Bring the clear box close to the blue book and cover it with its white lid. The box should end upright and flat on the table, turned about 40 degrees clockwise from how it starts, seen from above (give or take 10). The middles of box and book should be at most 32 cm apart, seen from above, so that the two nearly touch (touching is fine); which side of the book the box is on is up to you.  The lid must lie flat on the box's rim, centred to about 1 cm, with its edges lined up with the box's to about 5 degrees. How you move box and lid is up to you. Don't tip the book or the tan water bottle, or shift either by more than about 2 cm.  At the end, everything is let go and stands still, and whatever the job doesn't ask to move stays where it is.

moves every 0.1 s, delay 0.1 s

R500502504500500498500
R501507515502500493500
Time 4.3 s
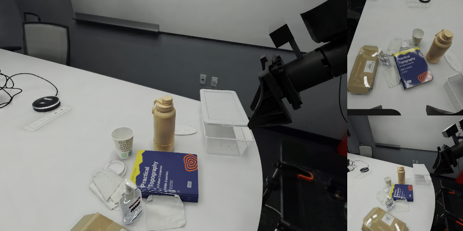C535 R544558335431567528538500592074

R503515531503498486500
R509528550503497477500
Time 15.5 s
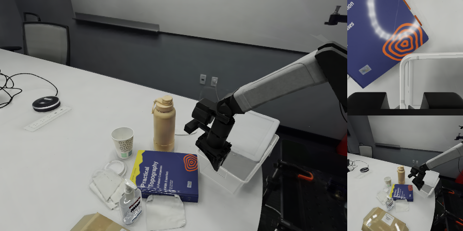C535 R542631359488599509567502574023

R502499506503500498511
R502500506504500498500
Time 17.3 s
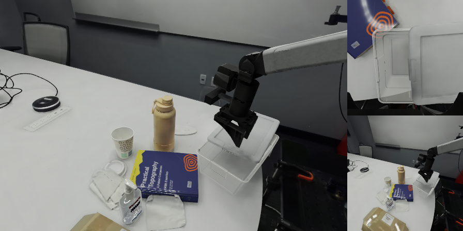C535 R561604366497600505566498575053

R515496499496499498500
R512496499496499499500
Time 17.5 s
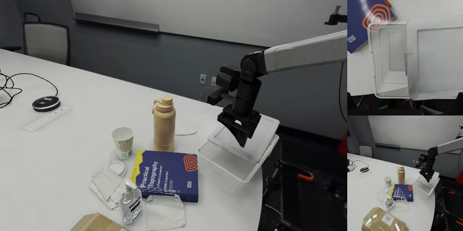C535 R564604366500600503566498575053

R510497499496499499500
R510499499496500499500
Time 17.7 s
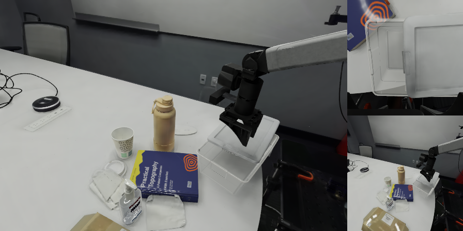C535 R565603366500600502565498576053

R510499499497500499500
R508499499497500500500
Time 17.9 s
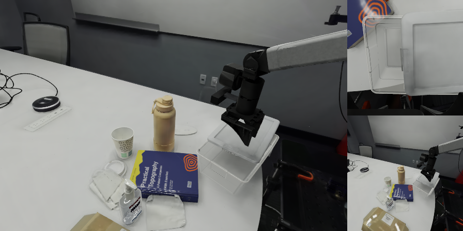C535 R567603366501600501565498576053

R506499499
R504500497
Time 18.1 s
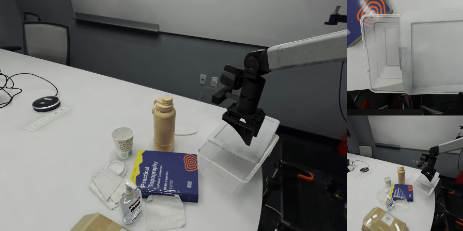C535 R568603367502600501565498576053

R502500497
R501501496
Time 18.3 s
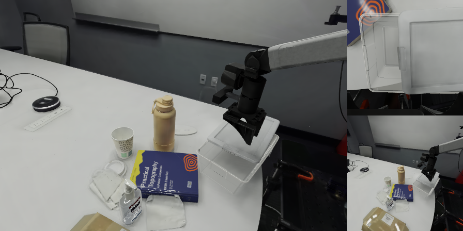C535 R568603367502600501565498576053

R501501496
R501501496
R501501497
R501501497
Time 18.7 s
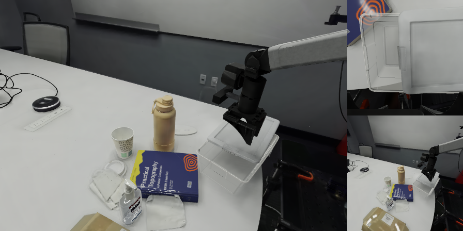C535 R568603367502600500565499576053

R501501498
R501501498
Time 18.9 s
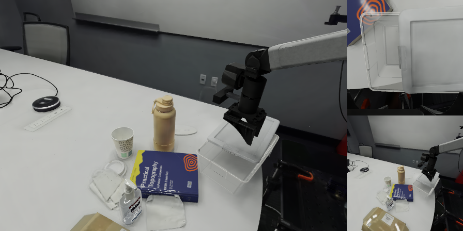C535 R568603367501600499565500576053

hold
hold
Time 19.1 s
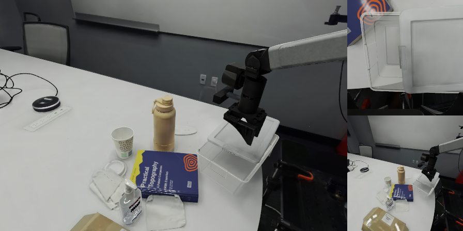C535 R568603366501600499565500576053

hold
hold
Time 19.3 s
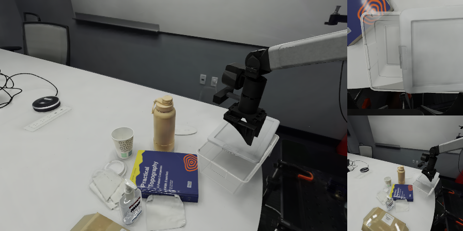C535 R568603366501600499565500576053

hold
hold
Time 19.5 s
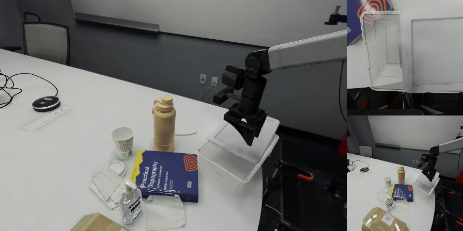C535 R569603366501600499565500576053

hold
R494505506
R487511512500499500500
R479521519500498500500
R472531525500497499500
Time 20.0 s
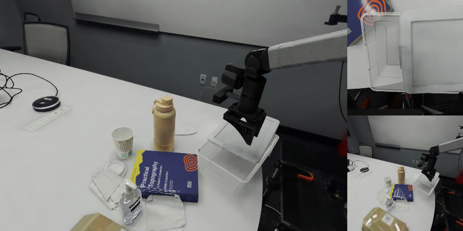C535 R567603368501600499565500576053

R475534521499497499500
R479535517499497499500
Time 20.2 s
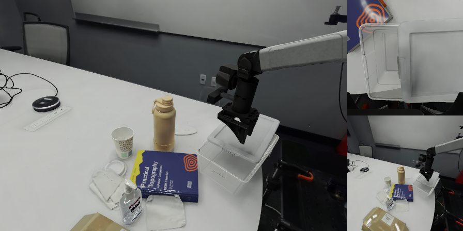C535 R564607372501600499564500576053

R483532514
R484530512
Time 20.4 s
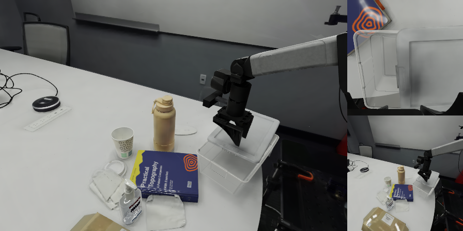C535 R562611374502600498564501577053

R485529511501498500500
R486526509
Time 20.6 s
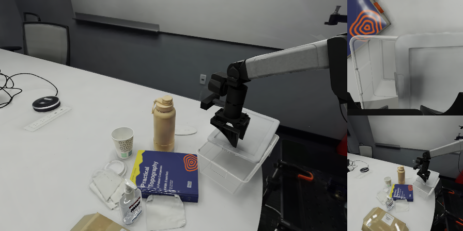C535 R561614375502600498564501577053

R488523507
R489521505
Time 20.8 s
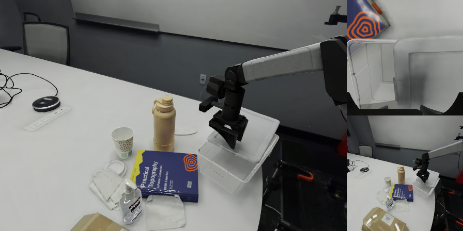C535 R560617376502600498564501577053

R491521504
R492522503
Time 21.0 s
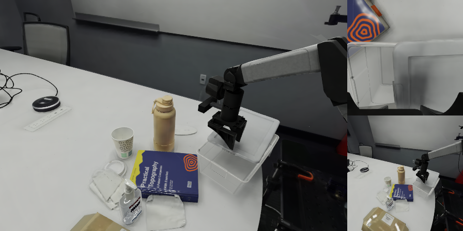C535 R560618377501600498563500577053

R493524501
R494524500
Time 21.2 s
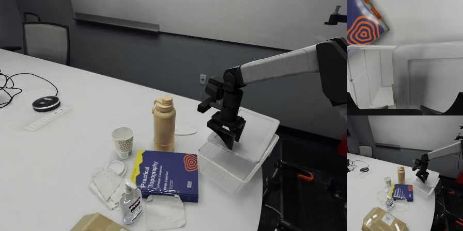C535 R559619377501600499563500577053

R495522499
R496519498
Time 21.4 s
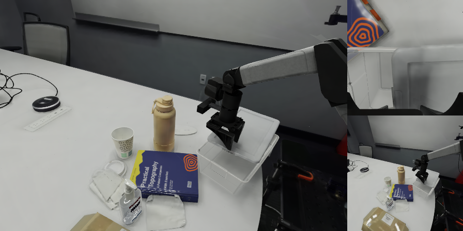C535 R559620378500600500563500577053

R497518497
R497517496499498498500
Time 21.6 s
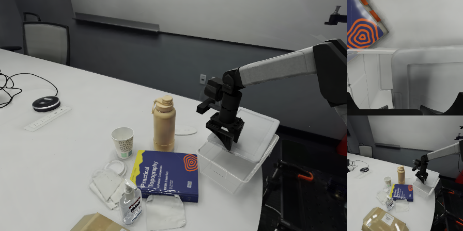C535 R558620378500600500563500577053

R498517496499498498500
R498517496498498498500
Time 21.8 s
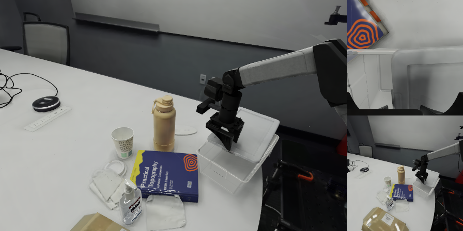C535 R558621378500600500563500577053

R498514496
R499509498
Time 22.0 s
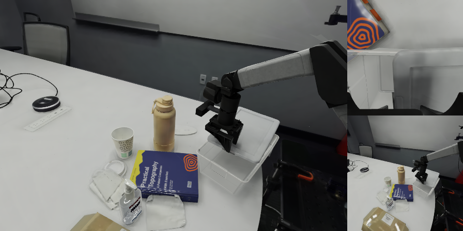C535 R558623377501600499562500578053

R499503500
R499503500
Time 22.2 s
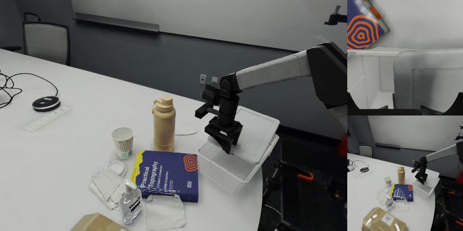C535 R558624377502600499562500578053

R499503500
R499503500
R499503500
R499503500
R499503500
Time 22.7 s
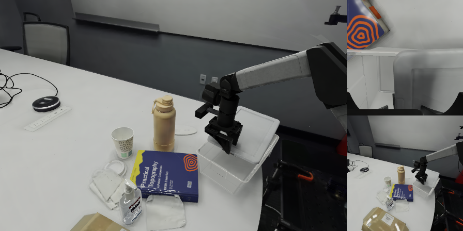C535 R558624377502600499562500578053

R499503500
R499503500
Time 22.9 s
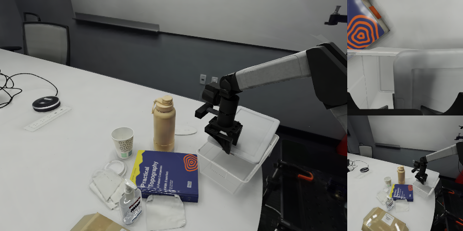C535 R558624377502600499562500578053

R499503500
R499503500500500501460
R499503500500500501460
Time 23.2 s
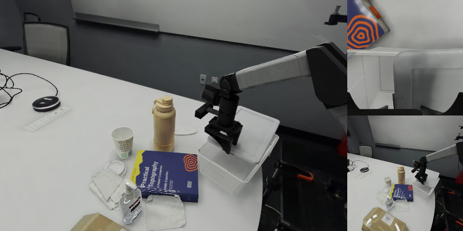C535 R558624377502600499562499579047

R498503499499500501460
R500502500500501501477
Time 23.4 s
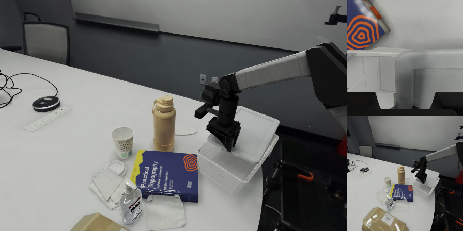C535 R558624377502600499562500579023

R500503501500501500479
R500503501500501500479
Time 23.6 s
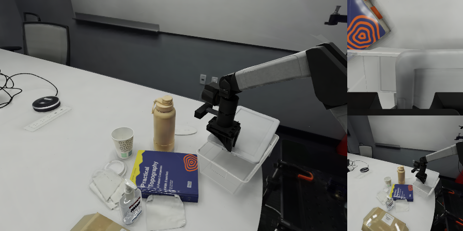C535 R558624377502600499561500579022

R500503501500501500479
R500487501
R500471501
R499471499
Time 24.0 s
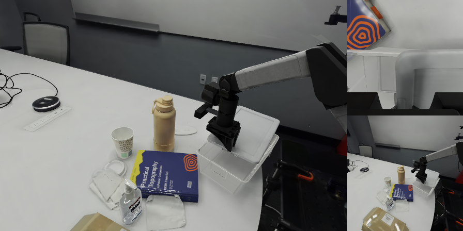C535 R558624377502600498561500579022

R499471498
R496475491502503499490
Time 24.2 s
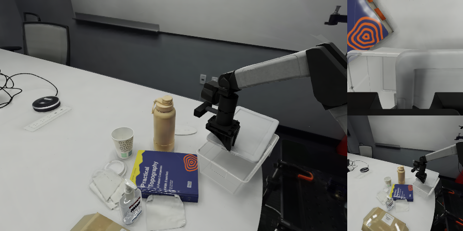C535 R557622377501600497561502579022

R492477485503504499490
R492477486503504499490
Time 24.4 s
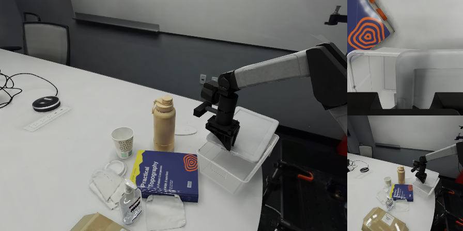C535 R556622376501600496562503579022

R492479486503504499490
R495480488504505500490
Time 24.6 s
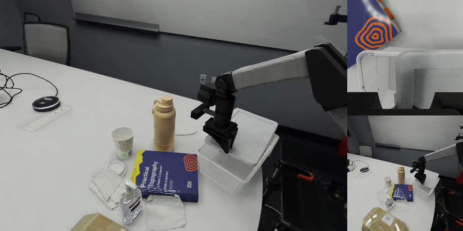C535 R553622372501600495562503579022

R497481490504506500490
R496480490504506500490
